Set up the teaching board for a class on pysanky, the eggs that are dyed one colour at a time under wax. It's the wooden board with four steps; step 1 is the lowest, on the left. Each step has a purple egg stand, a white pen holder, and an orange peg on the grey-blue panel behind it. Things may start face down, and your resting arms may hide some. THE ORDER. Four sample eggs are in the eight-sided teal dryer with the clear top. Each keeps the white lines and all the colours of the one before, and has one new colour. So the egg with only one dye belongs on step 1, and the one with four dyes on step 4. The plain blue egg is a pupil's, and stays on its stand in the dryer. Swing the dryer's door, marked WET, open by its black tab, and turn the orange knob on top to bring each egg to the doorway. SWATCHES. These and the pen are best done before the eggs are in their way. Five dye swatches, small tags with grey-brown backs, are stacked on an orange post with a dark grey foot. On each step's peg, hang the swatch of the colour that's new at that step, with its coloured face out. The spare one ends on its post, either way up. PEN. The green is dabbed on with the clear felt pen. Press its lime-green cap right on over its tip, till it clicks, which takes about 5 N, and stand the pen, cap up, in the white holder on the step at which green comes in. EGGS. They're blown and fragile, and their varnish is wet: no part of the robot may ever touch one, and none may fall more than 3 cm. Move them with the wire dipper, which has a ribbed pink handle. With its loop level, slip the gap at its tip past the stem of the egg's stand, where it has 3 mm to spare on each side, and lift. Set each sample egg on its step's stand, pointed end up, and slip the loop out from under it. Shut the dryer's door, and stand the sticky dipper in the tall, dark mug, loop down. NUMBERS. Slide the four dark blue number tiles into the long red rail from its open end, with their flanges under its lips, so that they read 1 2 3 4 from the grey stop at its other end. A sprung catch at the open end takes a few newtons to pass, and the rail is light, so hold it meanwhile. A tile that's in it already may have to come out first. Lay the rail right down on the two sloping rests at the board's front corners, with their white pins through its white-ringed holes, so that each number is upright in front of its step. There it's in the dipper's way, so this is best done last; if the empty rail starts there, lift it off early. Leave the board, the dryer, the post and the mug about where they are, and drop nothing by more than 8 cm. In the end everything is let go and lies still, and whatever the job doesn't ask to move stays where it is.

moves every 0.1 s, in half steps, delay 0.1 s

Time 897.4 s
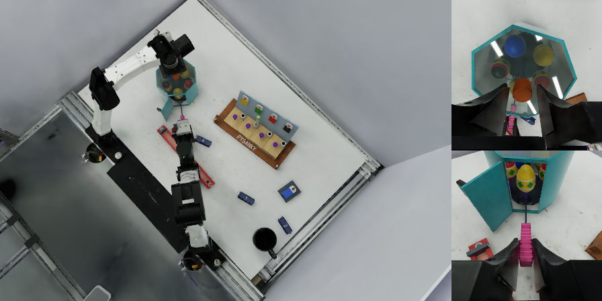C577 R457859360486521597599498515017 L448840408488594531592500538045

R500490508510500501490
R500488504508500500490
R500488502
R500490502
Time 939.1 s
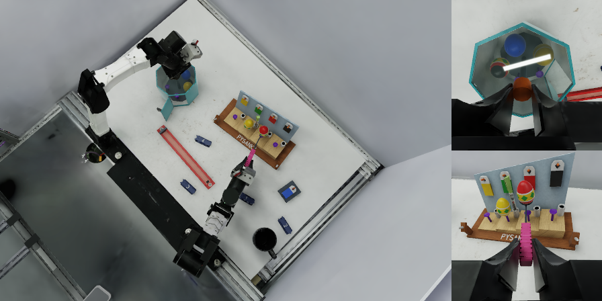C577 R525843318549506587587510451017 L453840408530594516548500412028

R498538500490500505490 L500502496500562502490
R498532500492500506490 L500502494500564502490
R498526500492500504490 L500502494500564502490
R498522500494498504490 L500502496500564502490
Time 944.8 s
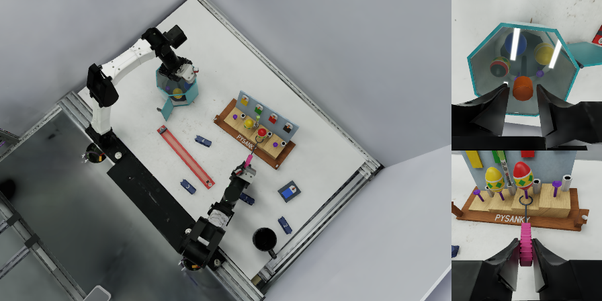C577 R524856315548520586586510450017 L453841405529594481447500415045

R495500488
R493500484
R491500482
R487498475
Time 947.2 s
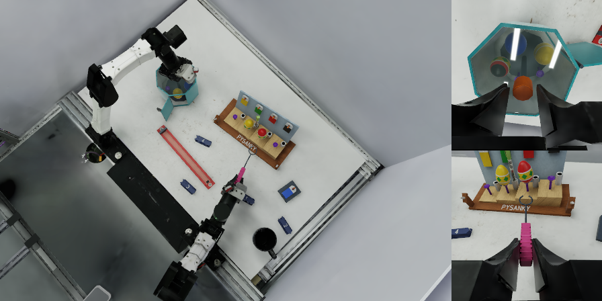C577 R516849301548517586586510450017 L453841405529594482447500415045

R500512498
R498510500
R498506500
hold
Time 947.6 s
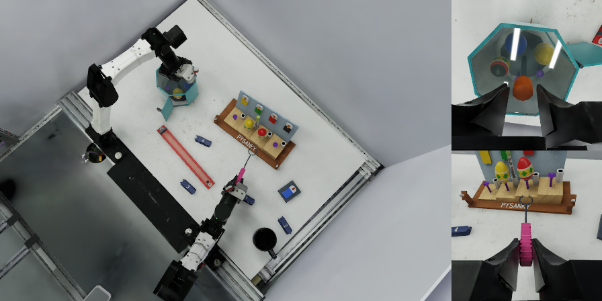C577 R516851301547518586586510450017 L453841405529594482447500415045

hold
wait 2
R494496506
R488496509500496498490
R469492522498490498490
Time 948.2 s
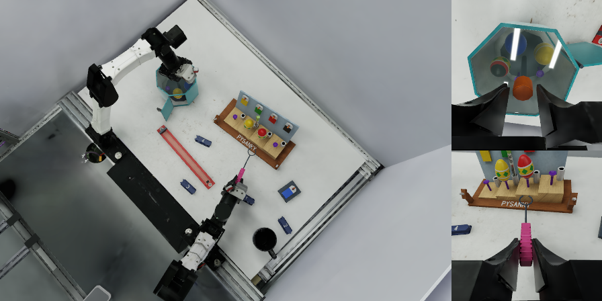C577 R515851301547519586586510451017 L453841405529594482447500415045

R450490533498484496490
R434486547498478496490
R431478553498478492490
R445474549500482492490
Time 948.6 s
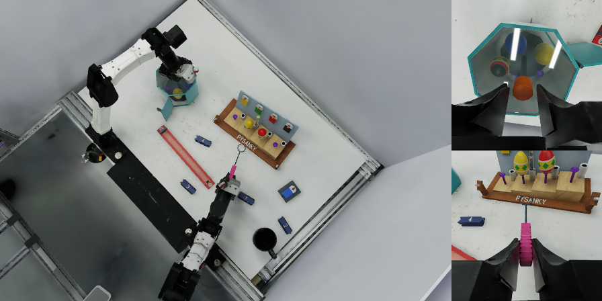C577 R506853305536522591592509461017 L453841405529594482447500415045

R447464553503482490490
R445460557505482490490
R435456563505480490490
R451458554506486492490
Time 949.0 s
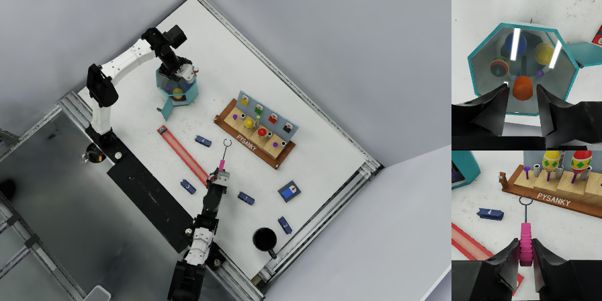C577 R495853311524525594596506474017 L453841405529594482447500415045

R453456554506486492490
R449456555506484492490
R433454565507478490490
R445458553506482492490
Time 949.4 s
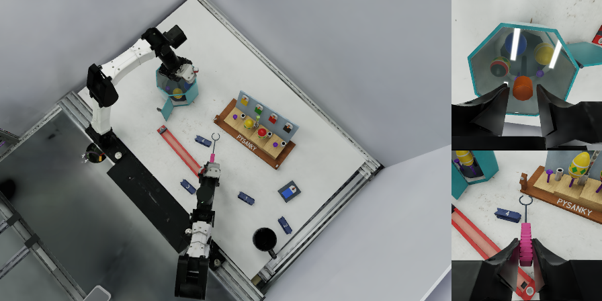C577 R486851317514526596599504485017 L453841405529594482447500415045

R445460553506484492490
R441460555506482492490
R426460566506476492490
R445464551506482494490
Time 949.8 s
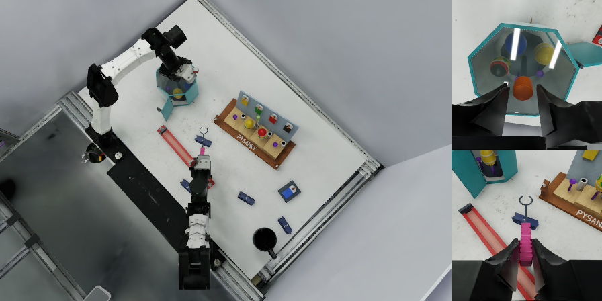C577 R477850324503527596600502496017 L453841405529594482447500415045

R447466553506484494490
R441468559506482494490
R439468561506482496490
R438474567506482496490
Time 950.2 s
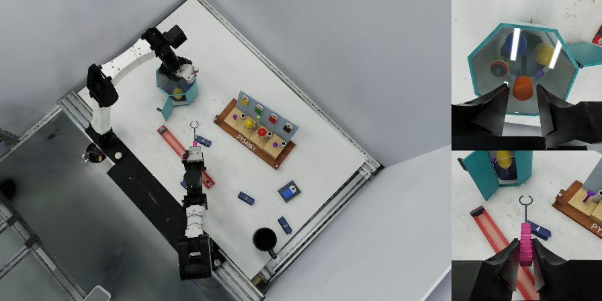C577 R469849331496529596600499504017 L453841405529594482447500415045

R444476569508482496490
R450480576508486498490
R458482578510488499490
R466480572514492501490
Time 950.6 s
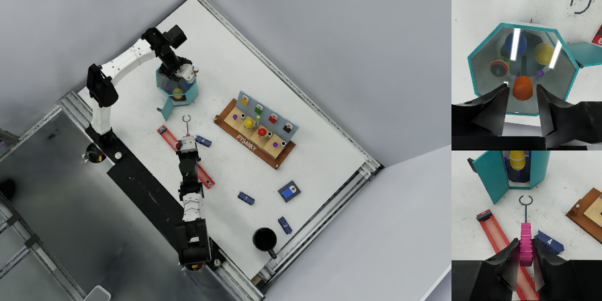C577 R464851338490532594599498511017 L453841405529594482447500415045

R470478571516494501490
R473478565516496501490
R475474561516496501490
R476468547516496501490
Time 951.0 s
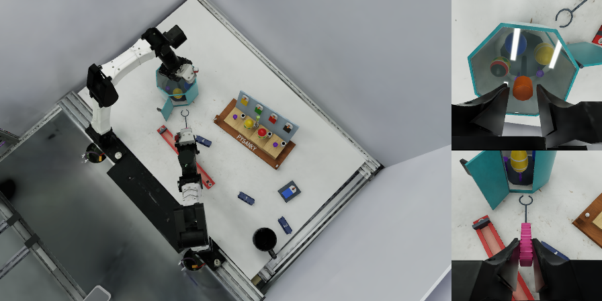C577 R462856346489533594599498512017 L453841405529594482447500415045

R478466543516496501490
R478468541516496501490
R478470541514496501490
R478472539514496501490
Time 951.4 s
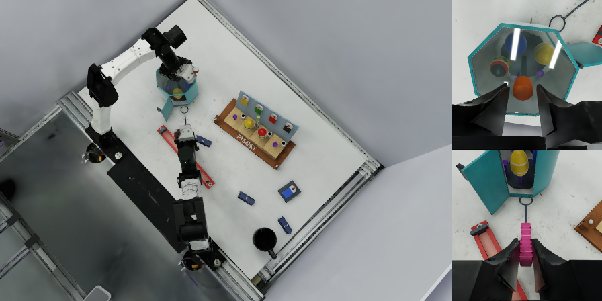C577 R461857350489532594599498513017 L453841405529594482447500415045

R478472537514496501490
R478470535514496501490
R478470533514496501490
R478468533514496501490
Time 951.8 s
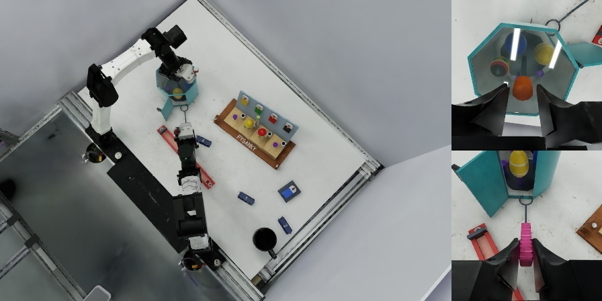C577 R461858352489532594599498513017 L453841405529594482447500415045

R478466531514496501490
R478466529514496501490
R479466525512496501490
R479466523512496501490
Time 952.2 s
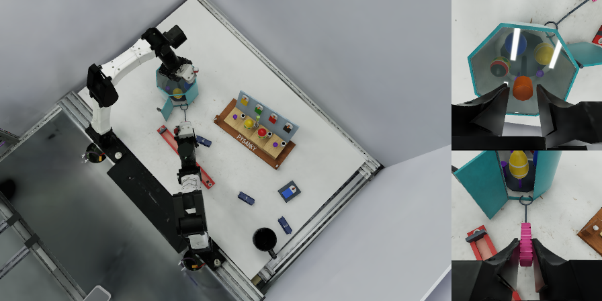C577 R461859354489531594599497513017 L453841405529594482447500415045

R479466523512496501490
R481468521512496501490
R483472517510498501490
R491482512508500500490
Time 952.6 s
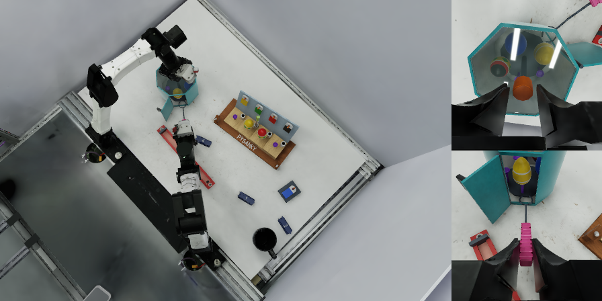C577 R459856356488529595599497514017 L453841405529594482447500415045

R498492506
hold
hold
hold
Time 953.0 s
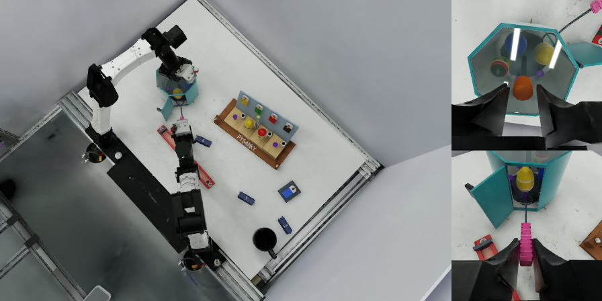C577 R458855357487526596599497515017 L453841405529594482447500415045

hold
R500502502502500500490
R500506506
R499510510508500502490
R497514512510500503490
R497508512510500503490
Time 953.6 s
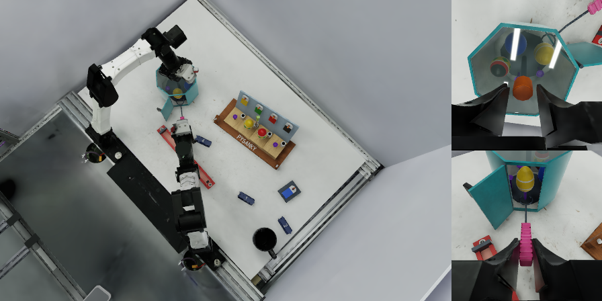C577 R458856358487525596599497515017 L453841405529594482447500415045

R497504510510500503490
R497498510512500503490
R497498510512500503490
R497504510510500503490
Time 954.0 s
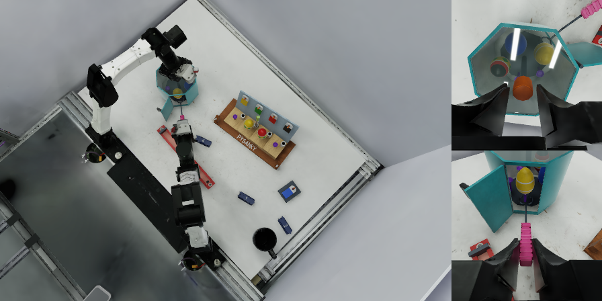C577 R457858360486520597599497514017 L453841405529594482447500415045

R498504508510500503490
R498498506508500502490
R498494504
R498492502
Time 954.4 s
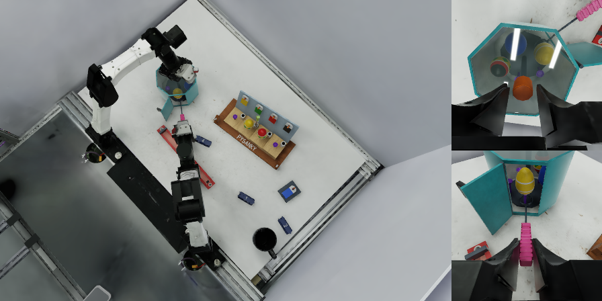C577 R457859361486517598599498514017 L453841405529594482447500415045

R498494500
hold
hold
hold
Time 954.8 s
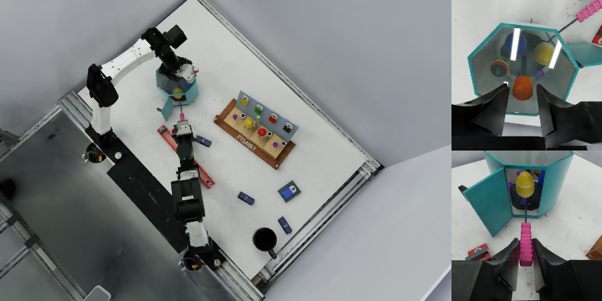C577 R457858361486515598599498514017 L453841405529594482447500415045

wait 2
R500496498
R500492500500500500490
R500484500502500500490
R500476500504500500490
R500470500506500500490
R500464500508500502490
R500462500508500502490
R500458500508500502490
R500458500508500502490
R500458500508500500490
R500464500508500500490
R500468500506500500490
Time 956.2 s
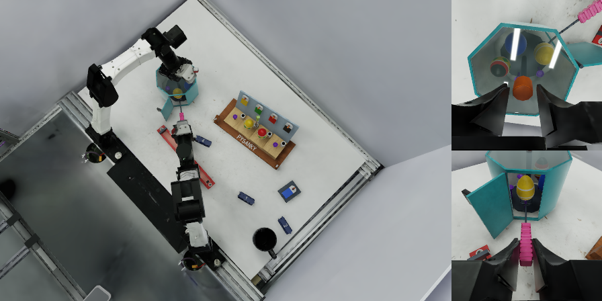C577 R457857361486514598599498514017 L453841405529594482447500415045

R500470500
R500470500
R500472500
R500482500
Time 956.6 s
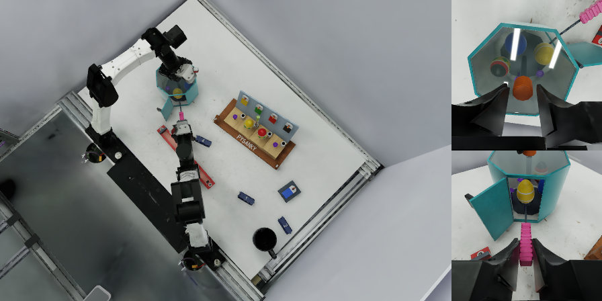C577 R457854362486512598599498514017 L453841405529594482447500415045

R500496498
R502506498
R502510498
R502510500
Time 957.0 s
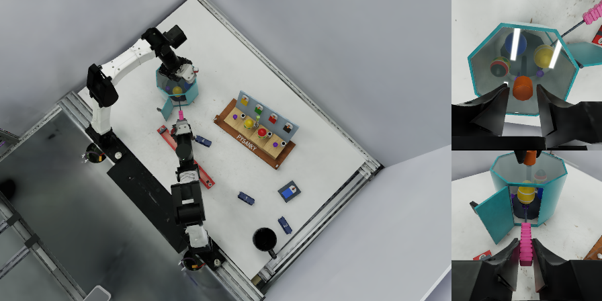C577 R457852362486510598599498514017 L453841405529594482447500415045

R502508500
R502506500
R502506500
R500504500
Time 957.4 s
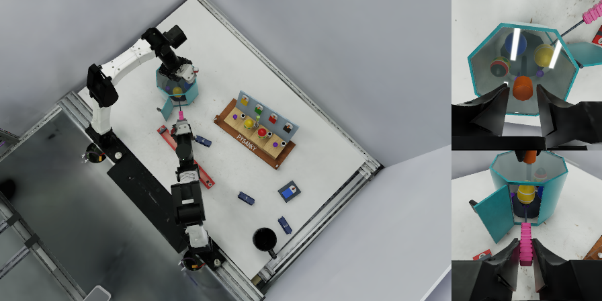C577 R457852362486511598599498514017 L453841405529594482447500415045

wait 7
R500504500 L500498500
R502504498
R502504496 L500496500
R502504494 L500492500
R503504490 L500488498500498500511
R503504488 L498486498500494500511
R503504486 L500484500500488500512
R503504484 L500480500500480498505
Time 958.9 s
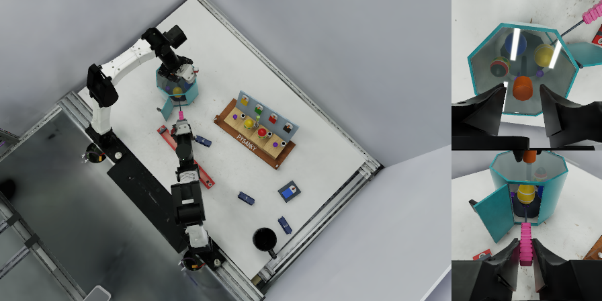C577 R457853361486511598599498514017 L453841405529594482447499415056

R503502486 L500480502500470498500
R503498488 L500478502500460496500
R503494490 L502482506502452496500
R503492490 L502490508502444496500
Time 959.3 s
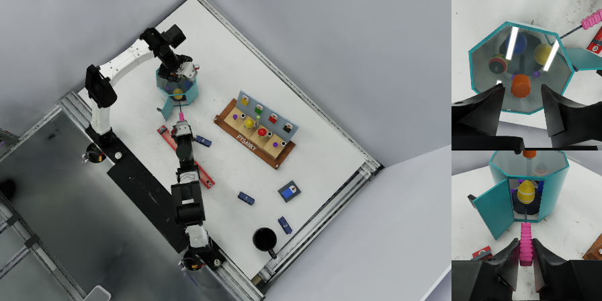C577 R457854360486512598599498514017 L453839405531594484458498409059

R503492490 L503494512502440496500
R502490492 L505496514502438494500
R502486498 L509494518504436494500
R500488500 L509494520504436492500
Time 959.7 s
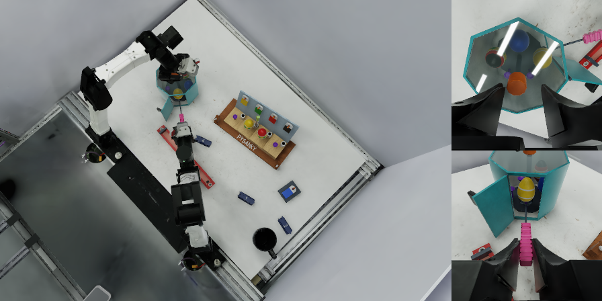C577 R457855359486513598599498514017 L452839404534593491482497402059

R500492500 L511492521506436492500
L509494520506434492500
L509492522506434492500
L509492522508434492500
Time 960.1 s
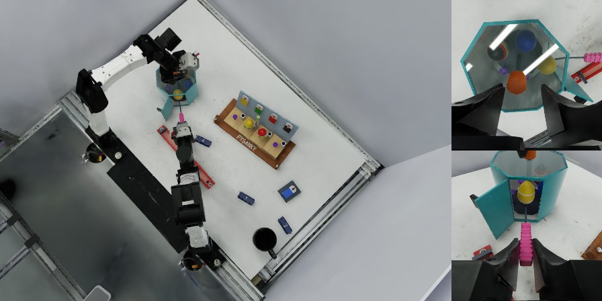C577 R457853359486511598599498514017 L451839405536593500510497401059

L509492524508434492500
R500500498 L509492522508434492500
R502500492 L509490524508432492500
R503502488 L507492524510432493500
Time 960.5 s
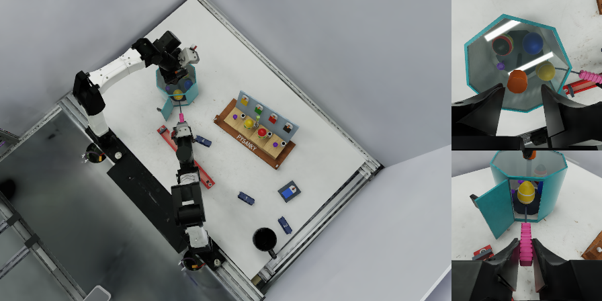C577 R457853359486511598599498514017 L451839405535593511537497407059

R503502484 L505492524510432493500
R503502480 L505492524510432493500
R505504476 L505490526510432493500
R506504470 L505490526512432493500
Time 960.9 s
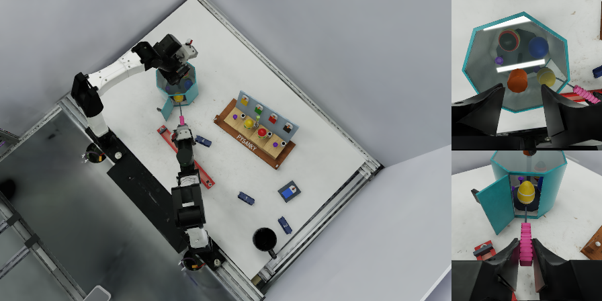C577 R458854356486512598599498514017 L451839405531593521561497421059

R506502466 L503490526512432493500
R508500460 L501490524512432493500
R508492452498500500490 L499490524514432493500
R509486446 L497490524514430495500
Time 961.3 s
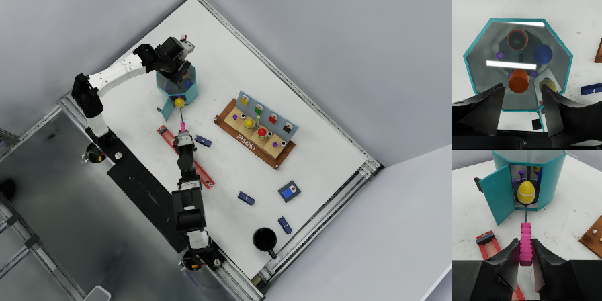C577 R459855350486513598599498514017 L450839406524592530581498441059

R515480441494502500490 L497490524514430497500
R521486435490504499490 L493490524514430497500
R539494436486508497490 L493492524512430499500
R555502437486514497490 L493492526512430501500
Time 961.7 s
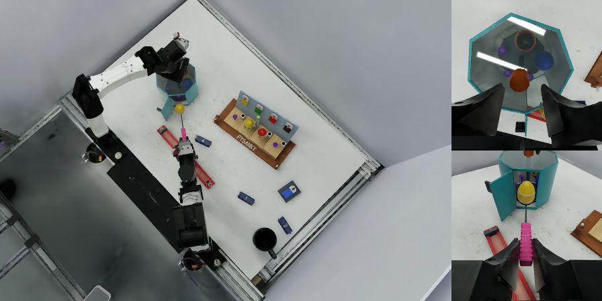C577 R460848340486510599599497514017 L450838406516591538594498466059

R573510448486520497490 L495494526512432501500
R590516457486526495490 L493502524512436505500
R580522470486522495490 L489508521510446507500
R581522474490524495490 L489506521510452507500
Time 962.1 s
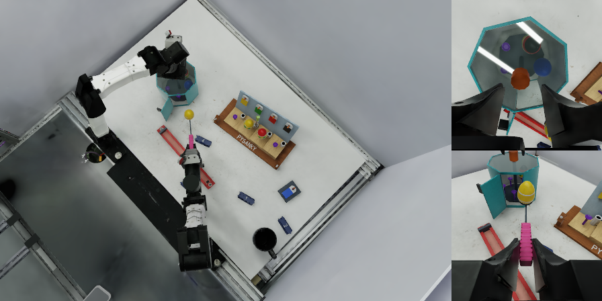C577 R470842332495508600600497505017 L450837406506590543600496493059

R583520478492524498490 L489506521510456507500
R585518478494526498490 L491504522510460507500
R593508483496528498490 L493504520510462509500
R593504485500528498490 L493506520510466509500
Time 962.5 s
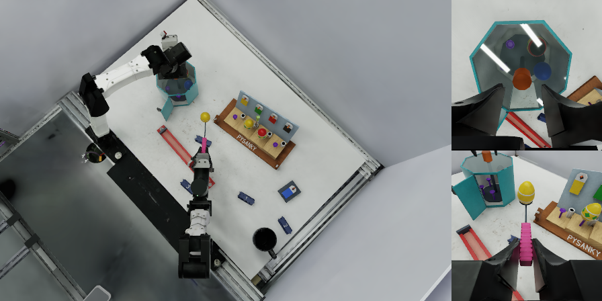C577 R480842329506508600600496494017 L449837406499590544600496509059

R579506488498522498490 L491506520510472509500
R574512494498520498490 L489506519510476509500
R570510504500518498490 L489504519510480509500
R563514517500516498490 L493504522512484509500
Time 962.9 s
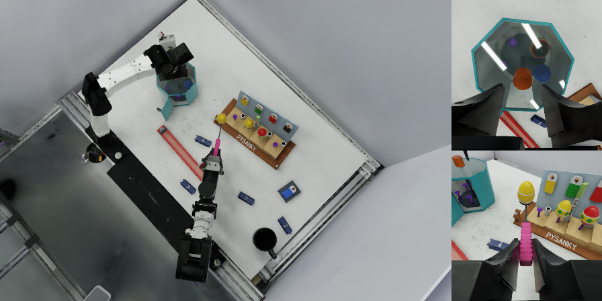C577 R494840327520505598598495480017 L449837405493590543598497522059

R554522531500512500490 L495504522510488509500
R536526542 L495506520509492511500
R528512547 L495504522509492511500
R520498545 L495506522509494511500
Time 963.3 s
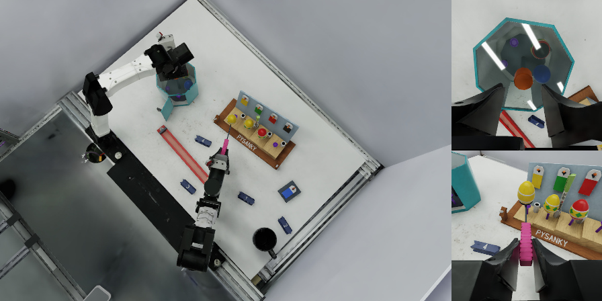C577 R501845329526507596596494474017 L448837406492590544597497525059

R516496541506500498490 L495504518510494509500
R516500535 L495502512506498506500
R514506533 L496498508
R515508529 L498496504
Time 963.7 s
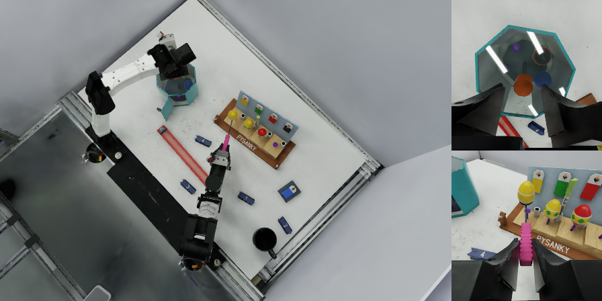C577 R502845333526505596596495474017 L448838408487588546596500527059

R515510527
R515510527
R515510525
R513510523
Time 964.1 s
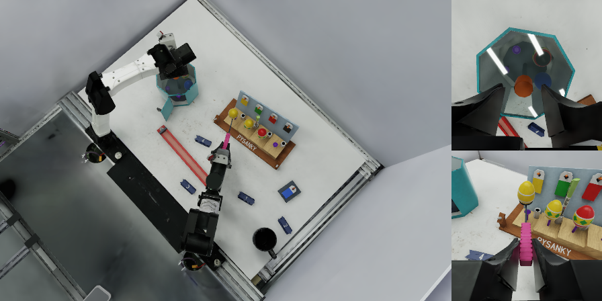C577 R502846335526504596596495474017 L448837408487587547596500527059

R513504519
R513504519
R511504517
R511506517
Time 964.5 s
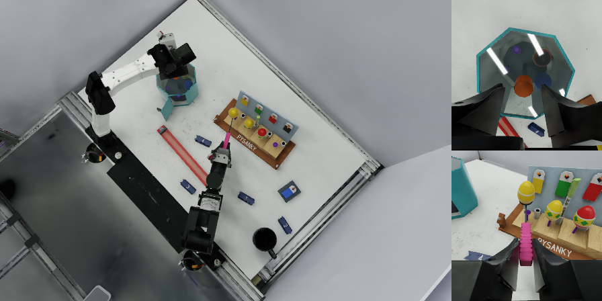C577 R502846335527504596596495474017 L448837408487587547596500527059

R509506512
R506506506
hold
hold
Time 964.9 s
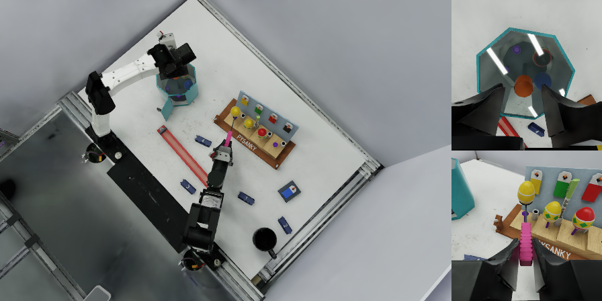C577 R504847337528504596596494472017 L448837408487587547596500527059

hold
hold
hold
hold
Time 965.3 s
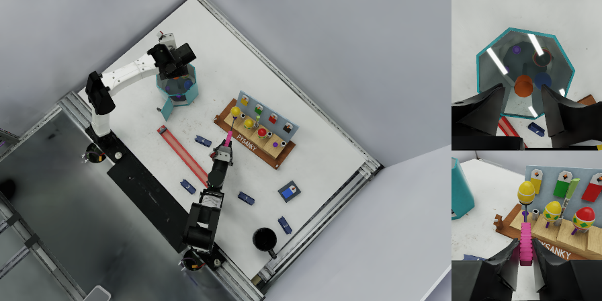C577 R504847337527504596596494473017 L448837408487587547596500527059

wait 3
L502506500
R502498500 L502510502
R502498498 L502514502
L504518504
L504518502
L502516502
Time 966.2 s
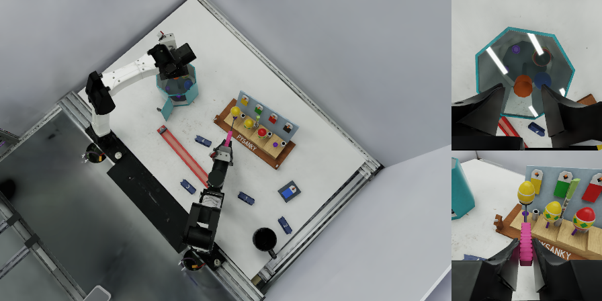C577 R504847337527504596596494473017 L448838408487587547596500527059

L502514502
L502514502
L502514500500500500461
L502514500500500500461
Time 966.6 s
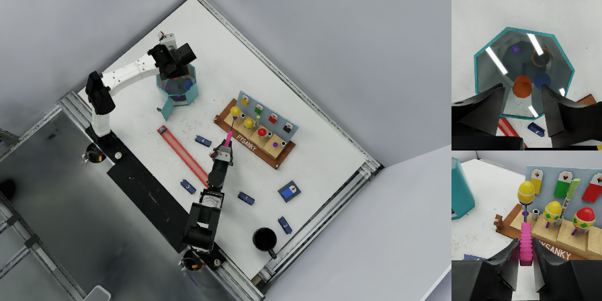C577 R504847337527504596596494473017 L448838408487587547596500527054

L500512500500498500472
L500508502500498500493
L500508502500498500492
L500508500500498500492
L500508500500508500490
L502508500502516500490
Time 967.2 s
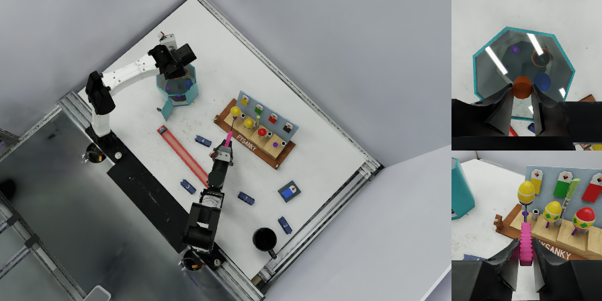C577 R504847337527504596596494473017 L448839408488587547597500526029

R500506498498502500490 L504510500502532500490
R500510498496502500490 L504510500500542500490
R500522498494502502490 L506510500500552502490
R500532498490502501490 L506510500498556502490
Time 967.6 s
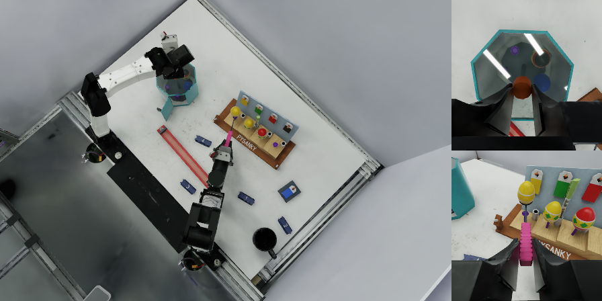C577 R504847337527504596596494473017 L449839408495586550599499512029

R500540498488502503490 L508510500496560502490
R500550498486502503490 L508510500496562502490
R500552498486500503490 L508510498496562502490
R500552498486502503490 L508510498498564502490
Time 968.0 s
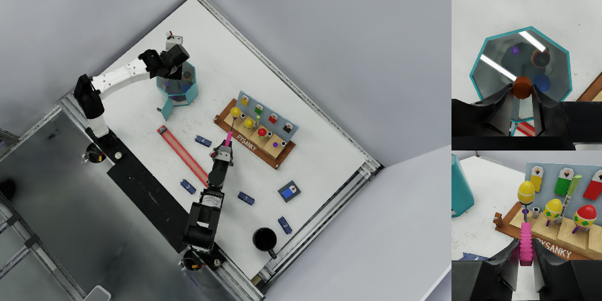C577 R504849337527507596596494473017 L450839409509586550599499485029

R500546498488502503490 L508510498498564502490
R500542498488502503490 L508510496498564504490
R500548496486502503490 L508510496498564504490
R500548496486502503490 L508510496498562504490
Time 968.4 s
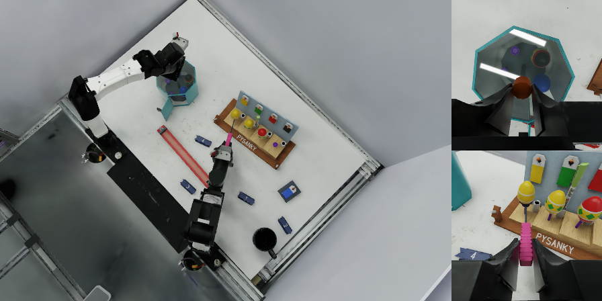C577 R504853337527510596596494473017 L451839409522586545591499458029

R500546496488502503490 L508510496498550502490
R500544496488502501490 L508510496498550502490
R500542496488502501490 L508510494498554500490
R500534496490502501490 L506510494500560500490
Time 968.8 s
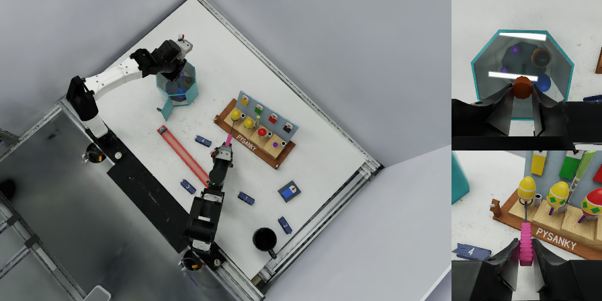C577 R504856337527514595596494474017 L451839409531587538578500437029

R500528498492502502490 L506510494500564500490
R500526498494500502490 L506510494500564500490
R500526498494500502490 L506510494500566500490
R500526496494502502490 L506510492500566502490
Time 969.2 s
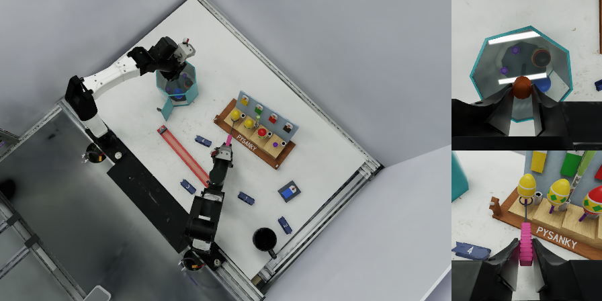C577 R504857336527515595596494474017 L452839408541587529558500418029

R500522496494502502490 L506510492500566502490
R498516494 L504510492500566502490
R498508494 L504510492500568504490
R498506494 L505510490500568504490
